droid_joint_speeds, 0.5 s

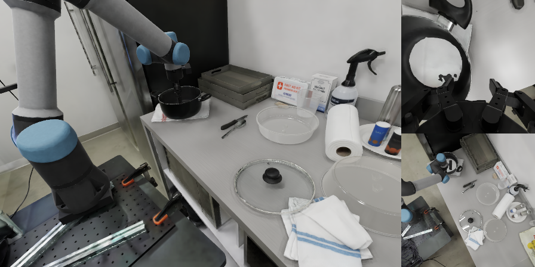R joints -158 -65 106 -131 -90 43, 482 337 142, -1 0 -100, -36 -93 0, 68. Camera 164 -550 545, 35 75 -56, 87 -49 -12

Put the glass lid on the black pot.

[0.00, 0.00, 0.00, 0.00, 0.00, 0.00, 0.20]
